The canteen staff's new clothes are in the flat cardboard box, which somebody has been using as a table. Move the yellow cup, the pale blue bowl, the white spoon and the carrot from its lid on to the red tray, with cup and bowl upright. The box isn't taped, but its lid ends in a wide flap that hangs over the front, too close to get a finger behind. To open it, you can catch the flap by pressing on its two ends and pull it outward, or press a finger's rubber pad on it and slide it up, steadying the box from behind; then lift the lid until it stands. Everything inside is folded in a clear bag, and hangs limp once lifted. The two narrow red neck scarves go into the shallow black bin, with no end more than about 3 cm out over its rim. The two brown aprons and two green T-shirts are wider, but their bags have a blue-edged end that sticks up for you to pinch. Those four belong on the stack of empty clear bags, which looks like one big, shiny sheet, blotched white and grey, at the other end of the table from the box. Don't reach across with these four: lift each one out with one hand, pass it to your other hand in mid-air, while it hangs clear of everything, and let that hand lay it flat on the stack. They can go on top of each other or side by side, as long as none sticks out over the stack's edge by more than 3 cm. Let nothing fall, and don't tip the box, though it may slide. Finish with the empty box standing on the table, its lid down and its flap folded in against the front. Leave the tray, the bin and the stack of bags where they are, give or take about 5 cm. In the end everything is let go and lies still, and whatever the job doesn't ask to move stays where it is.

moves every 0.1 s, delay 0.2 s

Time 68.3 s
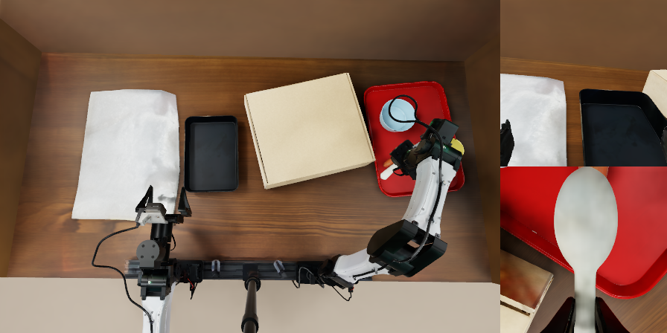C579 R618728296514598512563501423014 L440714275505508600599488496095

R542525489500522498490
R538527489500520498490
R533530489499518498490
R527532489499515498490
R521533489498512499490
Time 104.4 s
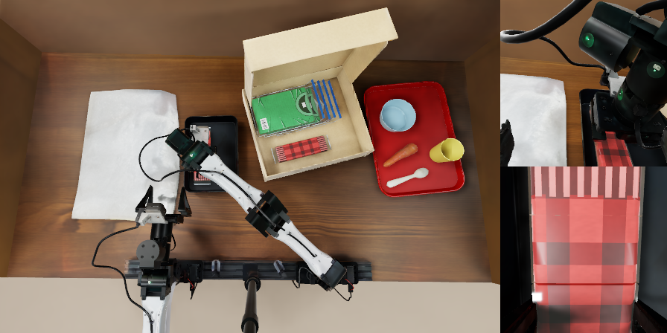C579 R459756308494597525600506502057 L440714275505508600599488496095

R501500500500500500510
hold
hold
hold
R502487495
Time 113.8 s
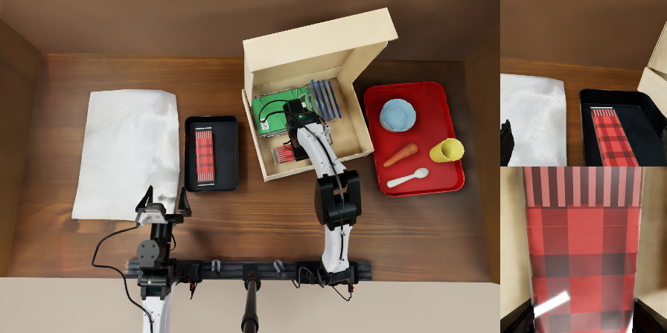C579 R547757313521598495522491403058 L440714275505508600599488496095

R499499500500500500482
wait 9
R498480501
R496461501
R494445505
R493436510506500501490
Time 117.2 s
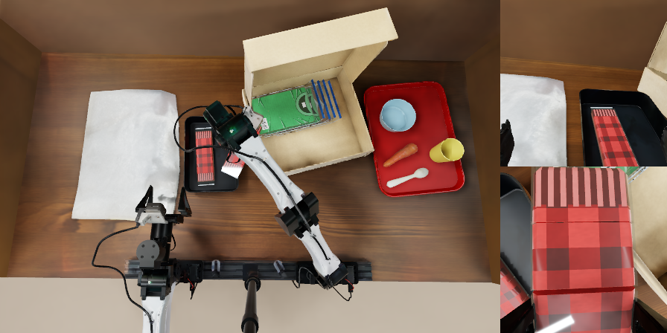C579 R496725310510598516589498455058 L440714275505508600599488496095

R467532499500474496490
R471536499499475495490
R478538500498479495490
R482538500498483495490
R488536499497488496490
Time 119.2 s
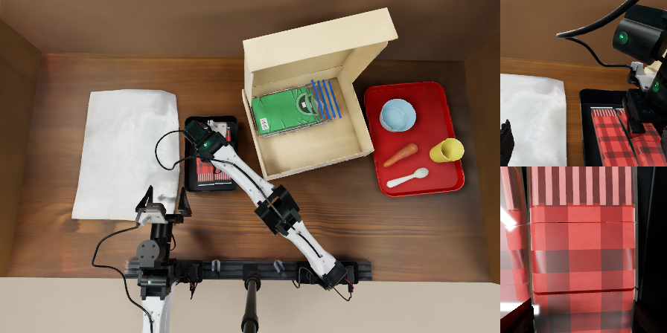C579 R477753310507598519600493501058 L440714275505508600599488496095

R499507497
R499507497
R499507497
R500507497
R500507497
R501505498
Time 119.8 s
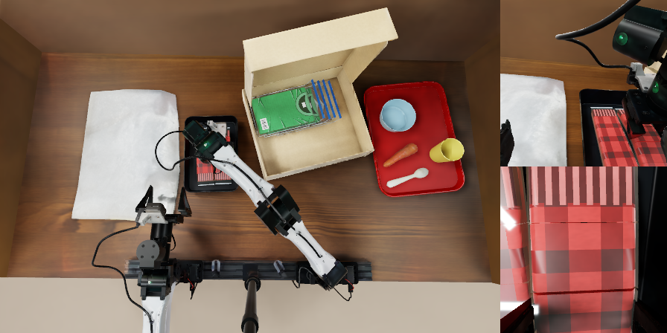C579 R476754310507598519600493502058 L440714275505508600599488496095

R500504499
R500504499
R500504499
R501504499
R500503499
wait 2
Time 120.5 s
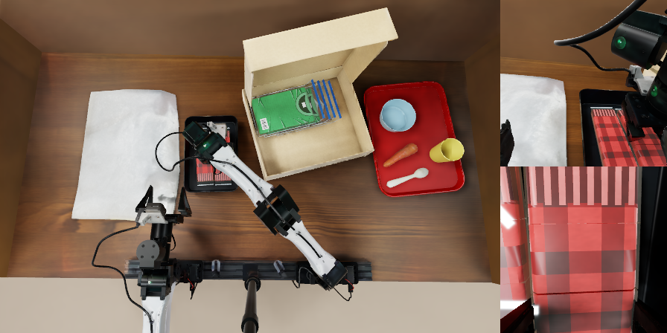C579 R476755309507598518600492503058 L440714275505508600599488496095

hold
hold
hold
R500499500500500500514
R500499500500500500512
R500499500500500500509
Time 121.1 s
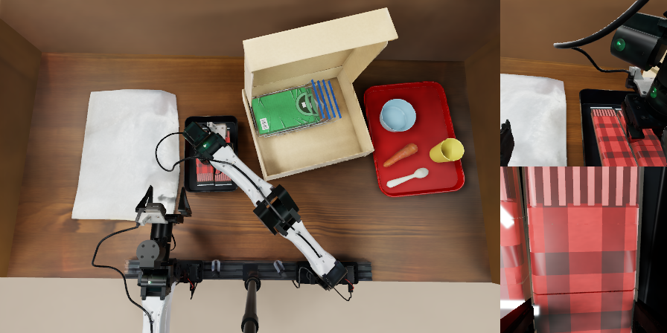C579 R476755309507598518600492503059 L440714275505508600599488496095

hold
hold
hold
R500485498
R499470495
R501458497503500502500
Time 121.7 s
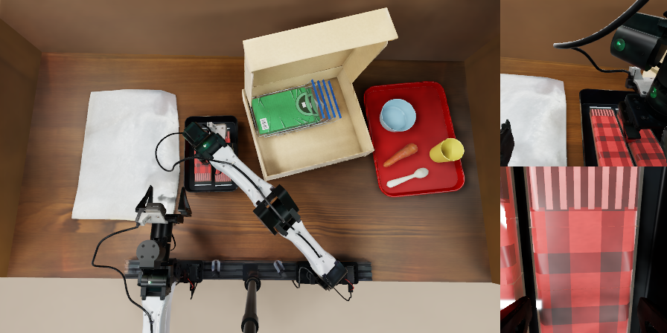C579 R477755308508598517600491503069 L440714275505508600599488496095

R503454501506500504500
R518453502507500505500
R528445504509499506500
R533442507511498507500
R540445511511498507500
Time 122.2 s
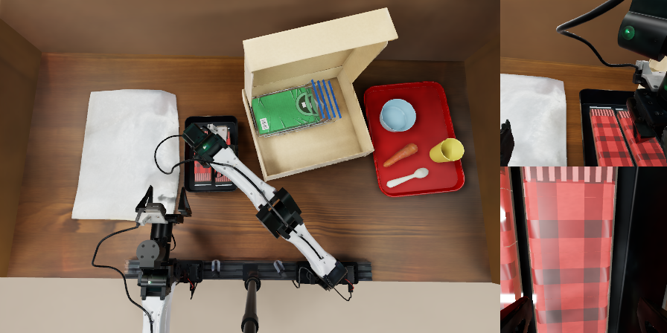C579 R479748304509598516599490505069 L440714275505508600599488496095

R545454512511498505500
R546459511510498504500
R545462511510497504500
R545464513510497504500
R546468516510497505500
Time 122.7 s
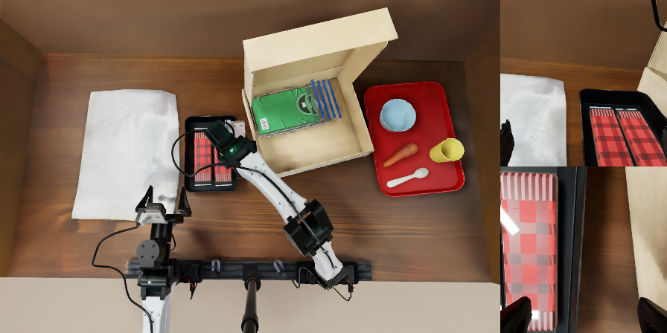C579 R493735306501596526600497508069 L440714275505508600599488496095

R546472517510497505500
R545478518510496505500
R544481518509496504500
R543483518509495504500
R542483518509495504500
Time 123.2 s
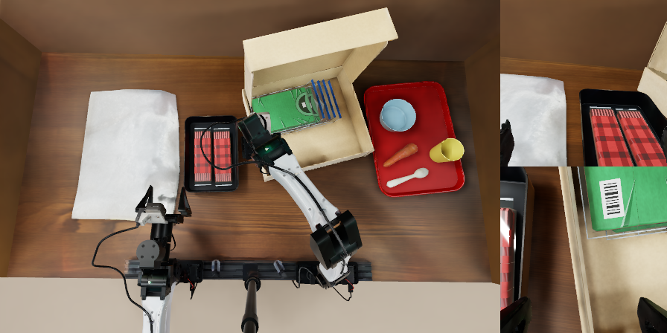C579 R509730312496593536600500509069 L440714275505508600599488496095

R542482518509495505474
R541482518509495505474
R540482518509495505488
R540483517509494505500
R539482516510494505500
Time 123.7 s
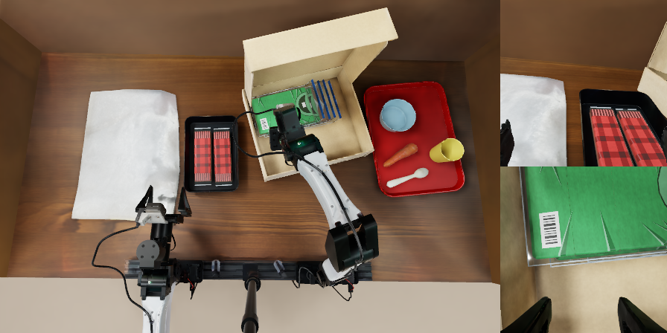C579 R526729321491590544599504512044 L440714275505508600599488496095

R539482516510494505500
R538481516510494505500
R538481517511494505500
R524483510508495504500
R521486508507495503500
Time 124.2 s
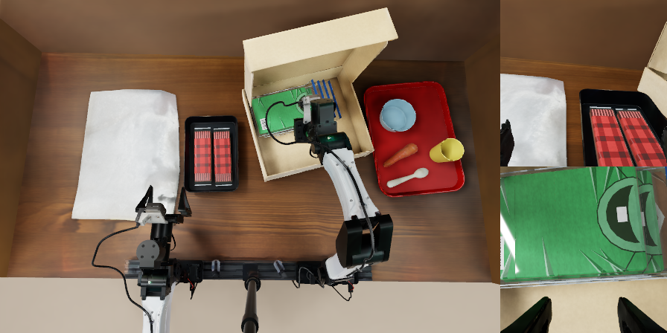C579 R543729329486585551598507516044 L440714275505508600599488496095

R520488508507495503500
R523489511507496504500
R519492507504498503500
R514494506504498503500
R512494508504498502500
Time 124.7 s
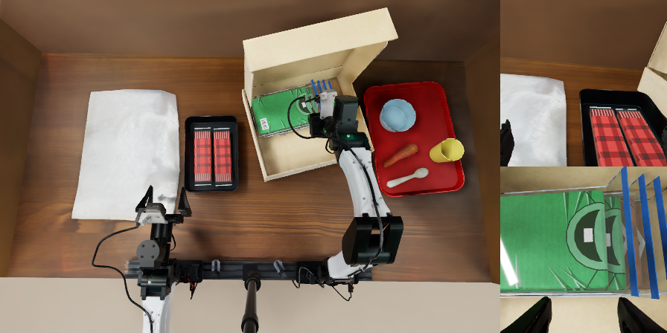C579 R553726334481580557597509521044 L440714275505508600599488496095

R514493508504498502500
R515493508504499502500
R513491509505499502500
R512489510505499502500
R512489510505499502500
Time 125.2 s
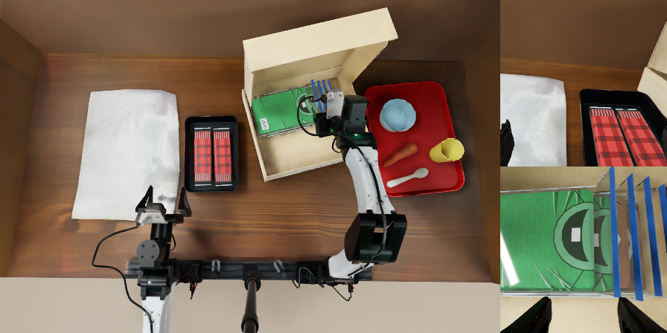C579 R558727335478579558597510523044 L440714275505508600599488496095

R513488511505499502500
R510487510505500502500
R508486509505500502500
R505486508505500501500
R505486507504500501500
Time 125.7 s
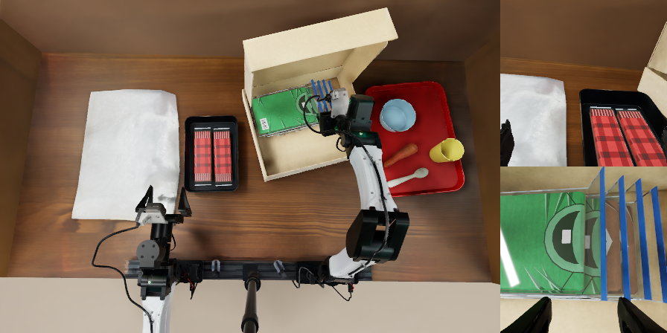C579 R561728336477578558596511524044 L440714275505508600599488496095

R506486507504500501500
R506487507504501501500
R505490505503501501500
R503494503
R501494502
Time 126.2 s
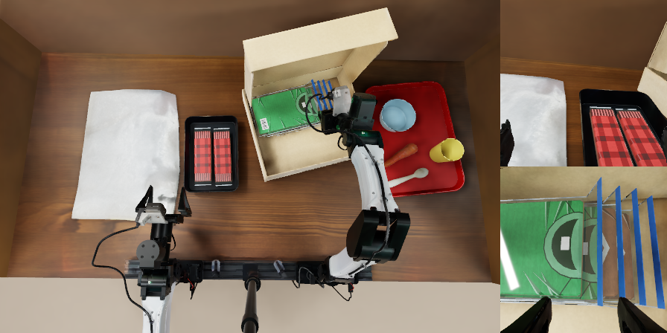C579 R561726337476576560596511525044 L440714275505508600599488496095

R501496501
R501497501
R500498500
R500498500
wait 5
R498509504
R496520508
R494532509498501500500
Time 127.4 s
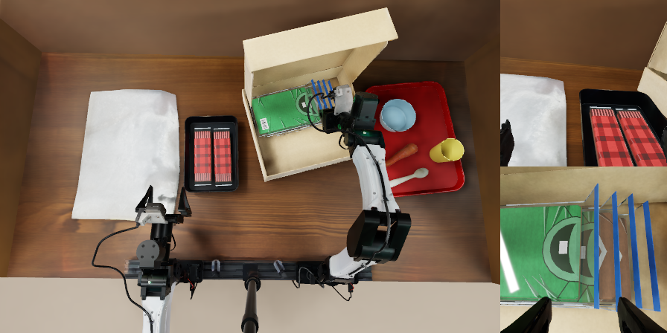C579 R562725338476575562596511525044 L440714275505508600599488496095

R492546508495502500500
R491550507493502500500
R490546505492502500500
R489540503493502501500
R492528502495502500500
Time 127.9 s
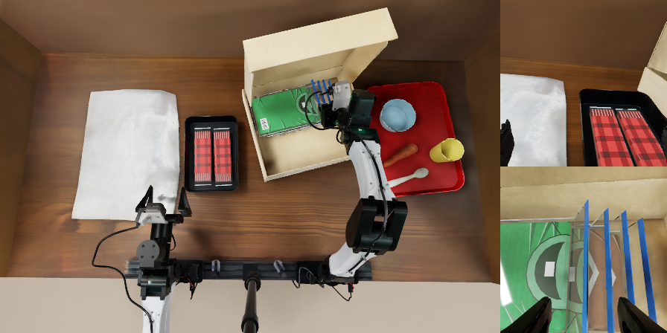C579 R562731345477572566597509524044 L440714275505508600599488496095

R493522503496502500500
R493521504496501500500
R492521505496501500500
R493520505497501500500
R493517505
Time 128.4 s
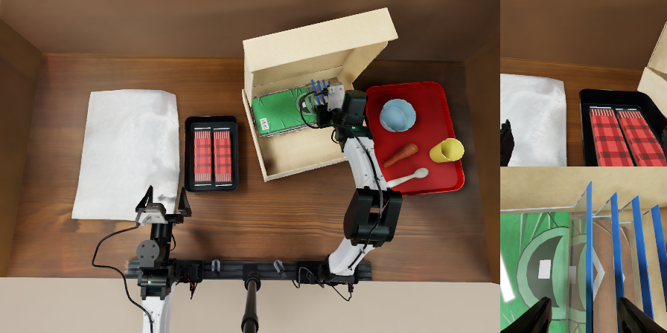C579 R561738347477574564597510523044 L440714275505508600599488496095

R493517505
R493518505497501500500
R493516503497501500500
R494514502497501500500
R494511501497501499500
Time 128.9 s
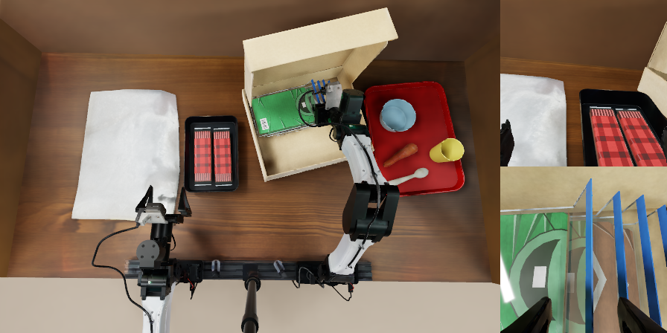C579 R560740349477573564597510523044 L440714275505508600599488496095

R494511501
R494512499497501499500
R495514498497501500500
R496512498497501500500
R498508498
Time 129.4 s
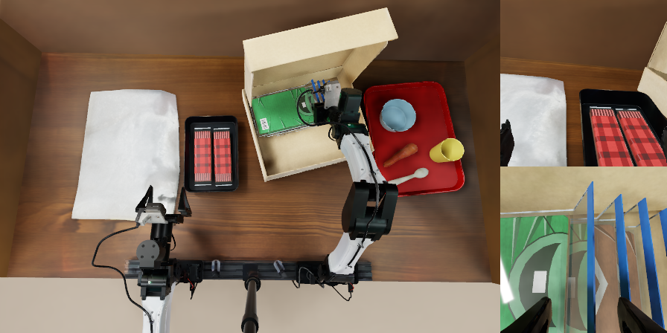C579 R560741350477574564597510523044 L440714275505508600599488496095

R499504499
hold
hold
hold
R500501499499499500460
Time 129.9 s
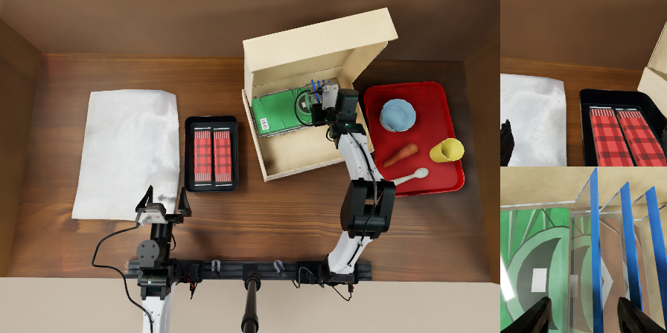C579 R559743349478575562597510522044 L440714275505508600599488496095

R500501499499499500460
R500501499500499500480
R503503499
R503503499
R503503499
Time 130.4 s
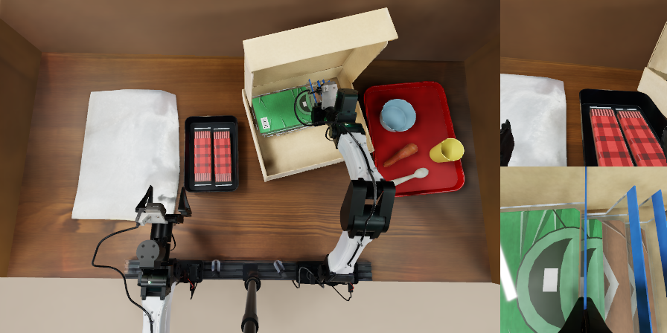C579 R557743350476574562597512523001 L440714275505508600599488496095

R502503499
R498489494500498499500 L504494501500504503500
R494476489500496498500 L508488502500508506500
R491463486501494498500 L513481502500512508500
R489450485503493498500 L516473502502515510500
R486440488506492499500 L518470501503517511500
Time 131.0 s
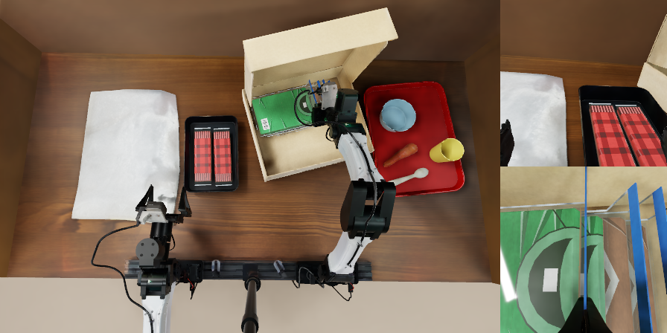C579 R558743349476575561597511524001 L440715276507510599599489495095

R484429491510491500500 L520472501502518511500
R483421493512490500500 L521472501502519511500
R481418492513489501499 L521472501502519511500
R480420490513488502500 L520474501502518511460
R481422488512488502500 L520475500502518511460
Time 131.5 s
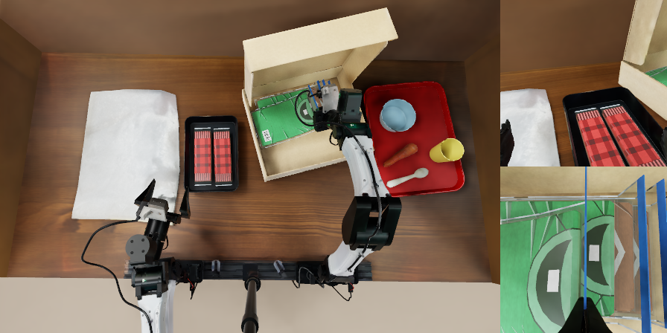C579 R556732340476580555596509528001 L445706277523512597597501477095

R484424485512488502500 L519476500501518512472
R486423485513489502500 L518475500502517512490
R488422483513489502500 L518474500502517512495
R489421482513489502500 L517475500503517511500
R490421481513489502500 L517475500503517511500
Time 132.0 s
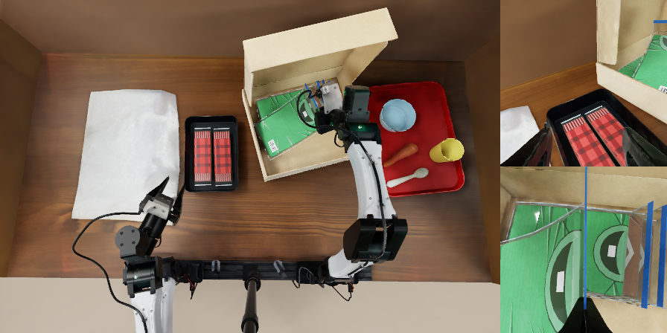C579 R552716334471580553592508538001 L451698278540517590590513458046

R491421481514489502500 L517475500503517511500
R491422480514490502500 L517474500503517511500
R491422478514490503500 L517474500504517511500
R489424476514488503500 L516474500504517511500
R487426474515487503500 L517474499504518511500
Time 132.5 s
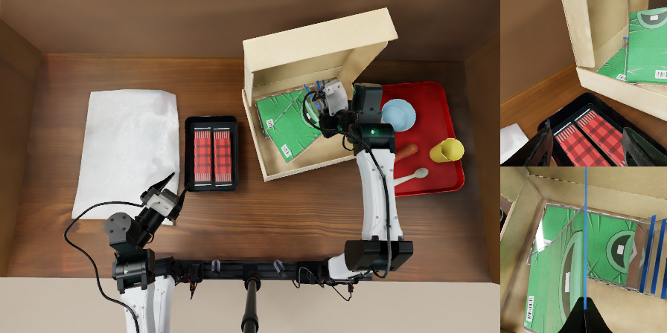C579 R550699326467579551588506548001 L456690278553524581579522442046

R481431472517484502500 L518473499505518511500
R476435468518482502500 L519473499505519511500
R467443466519478502500 L519474499505518510500
R460449464520475502500 L518474500506518510500
R453458462520473502500 L518474499506518510500
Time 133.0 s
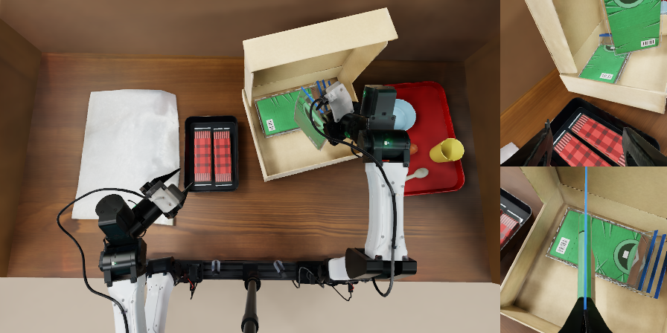C579 R548686319462577551582502558001 L460684279562532571565529430046

R453468461518472502500 L517473499506518510500
R454475462517472502500 L517473500506518510500
R456478463517473502500 L517474500506518510500
R456478462517473502500 L517474500506518509500
R457476461517473502500 L516475501506518509500
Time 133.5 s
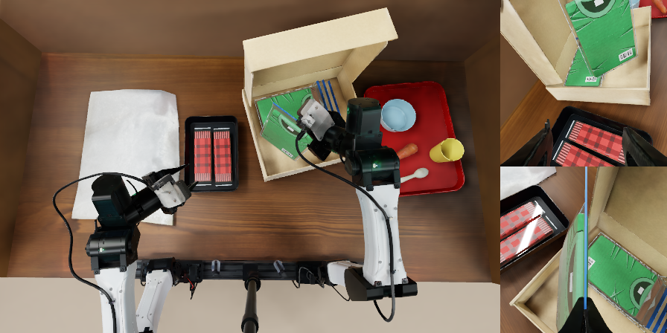C579 R532678309448570549559487580001 L466675280571542556544535418046

R457475461517473503500 L516473500506518509500
R458476461517473503500 L516474501506517509500
R458478460516473503500 L516476501506517508500
R459478459516473503500 L514477502506516509500
R460477460516473503500 L513479503505516509500
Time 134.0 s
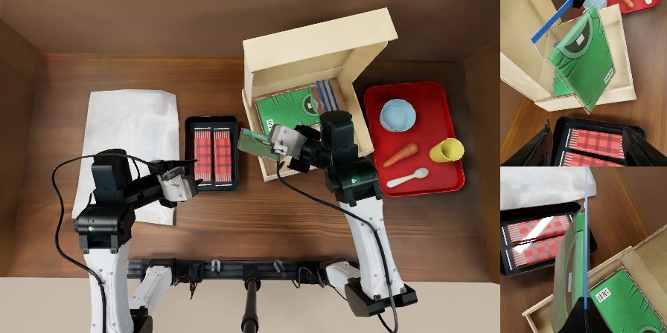C579 R515677299437566541531473591001 L471667280576551541522538410046

R461477460517473503500 L513479504506516509500
R474477469513480504500 L516492506506512507500
R487478477509487505500 L520504509506507504500
R496479484506493506500 L521512508503503502500
R498479485505495506500 L521519506
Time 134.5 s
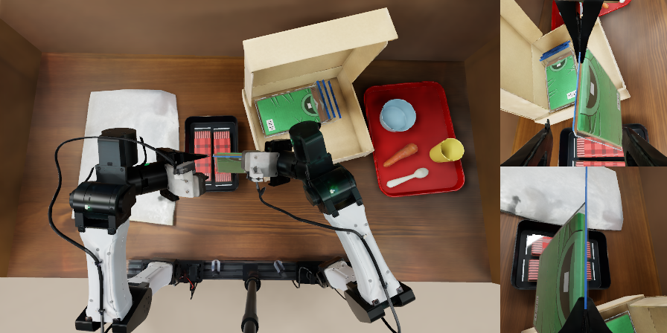C579 R501677290429564530503460592001 L477660281577557529502543410046

R498479485504495507500 L519518503496499500500
R498479485504495507500 L517514500497498500500
R498481487504496506500 L513511499497498500500
R498488492502497504500 L508506497497498500500
R499497497 L507505498
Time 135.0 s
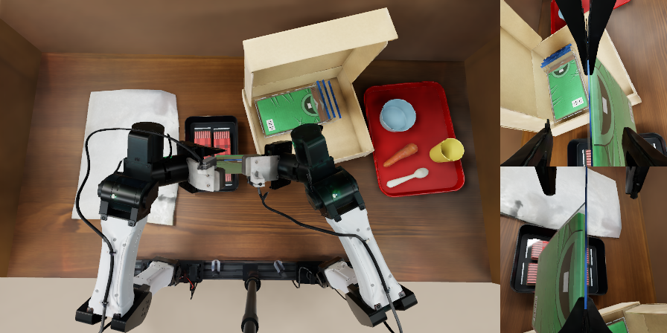C579 R500673288426561530501457590001 L485667285576558528498546411046

R499502500 L507505498
R500503501 L508506498
R500503502 L508506498
R500503502 L508505498
R500502502 L508506498
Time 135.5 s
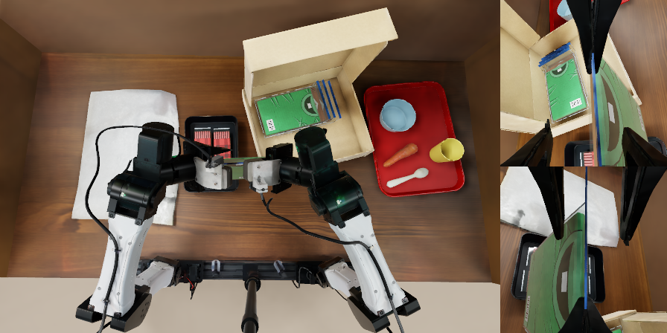C579 R500671286424558529500456590001 L488669286576559529499545411046

R500502502 L506505497
R500502502 L504503496
R500502502 L502502496
R500502502 L502500496
R500502502 L502500495
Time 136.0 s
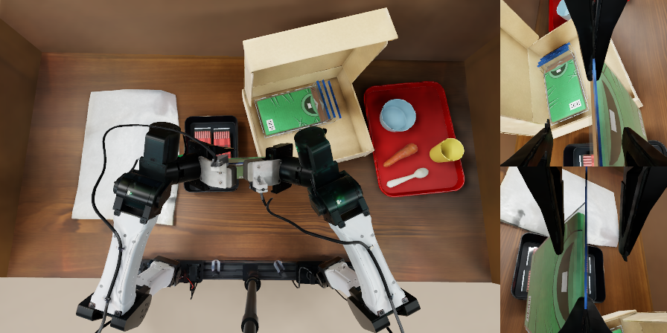C579 R500671286424558529500456590001 L490670287575559529499544410045

R500502501 L502500495
R500502501 L502500496
R500502501 L501499497
R500502501
R500502501
hold
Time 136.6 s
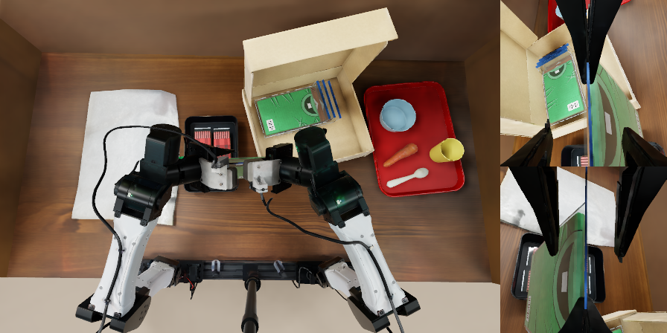C579 R500671286424558529500456590001 L490671286576559528500544410045

hold
hold
hold
hold
L500500500500501500460
L500500500500501500460
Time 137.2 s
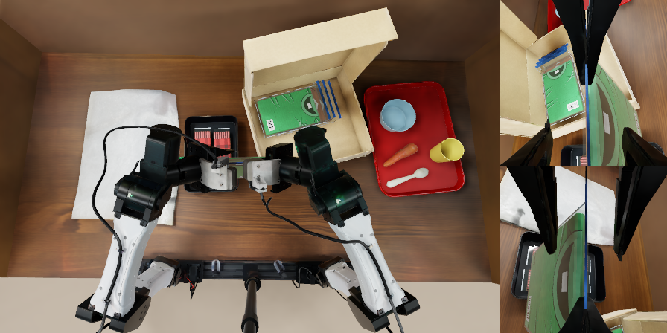C579 R500671286424558529500456590001 L490671286576559528500544410045

L500500500500501499478
hold
hold
hold
hold
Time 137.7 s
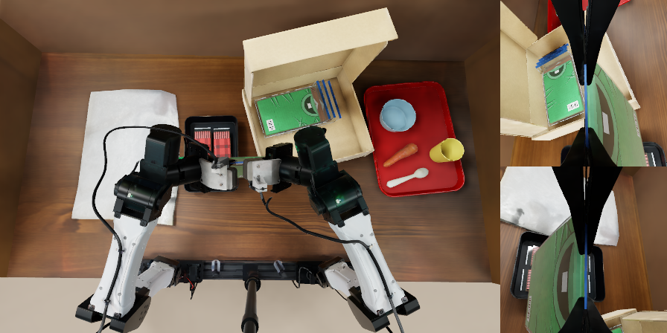C579 R500671286424558529500456590001 L490671286576559528500544410001

R500500500500500500536
R500500500500500500536
R500500500500500500520 L502498500
L501497500
L501498501
L500498501
R511492496 L486498501
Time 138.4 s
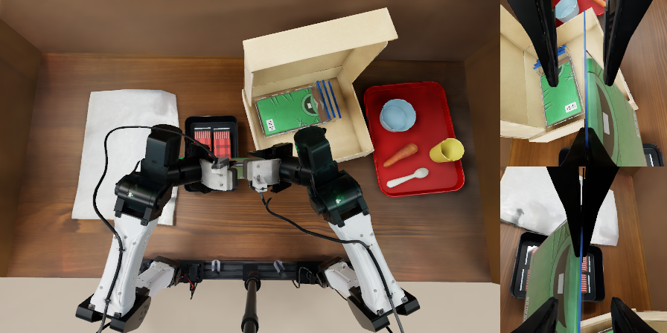C579 R500671286424558529500456590035 L490671285576559527499543410001

R522484492 L472498500
R532482496500503501500 L462498505501496500499
R537477503502506504500 L462494509503495498499
R537487508501510504500 L465493515502490496499
R534495511500512505500 L467494520501486494499
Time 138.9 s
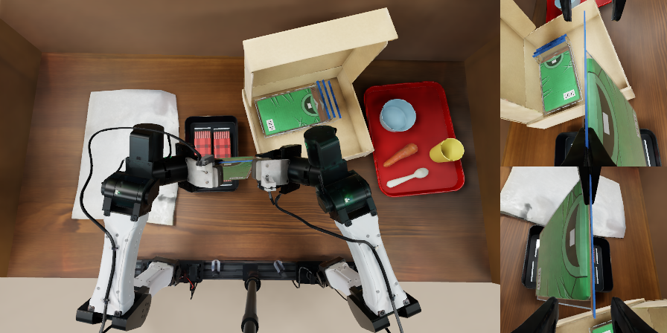C579 R505672285425561527501461592035 L483672286575560528502540409001

R532504512498513504500 L469496523499483493499
R532513514494515504500 L469500523495481492499
R532516516492516504500 L468502522493480491499
R532516516492517505500 L468503523493479491499
R532515516492517505500 L467505524492478490499
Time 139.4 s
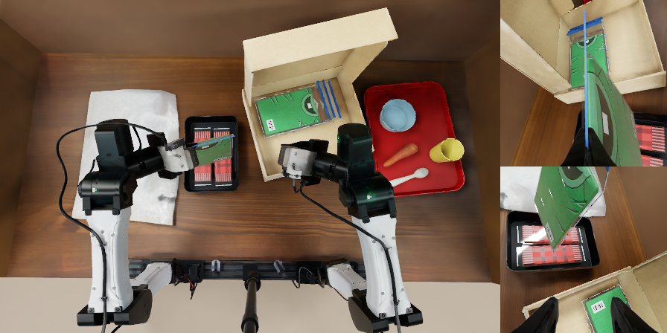C579 R521674292429559539520464591035 L467671297571554546524543413001

R531516516492517505500 L467506524491477490499
R529516517492517505508 L465507526490477490499
R528519518491518505508 L463510527490476491499
R527523520490518505500 L461512529490475491499
R528528522489519504500 L460512529490474491499
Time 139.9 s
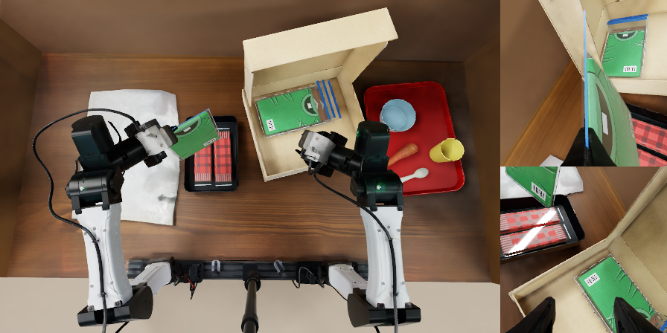C579 R533682300435559549540472587041 L454670307563548561550536421001

R528532525488520504500 L460514529490474491499
R527534525487520504500 L459516529490473491499
R527535525487521504500 L458519528490472491499
R526535525488521503500 L458523527490471491499
R526535525488521503500 L458529525490471491499
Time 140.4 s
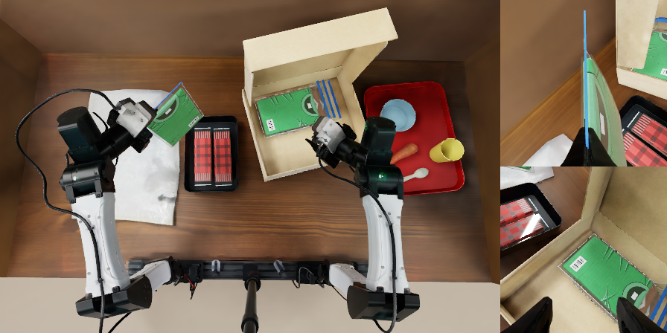C579 R543691310443560556559482579043 L442671319549547574573525436001

R526536525488521503500 L458533523490471491499
R527537525488521504500 L459537521490471491499
R528537525488522504500 L459538520491471491499
R528537524487522503500 L460539518492471491499
R528536524488522503500 L459539517492470491499
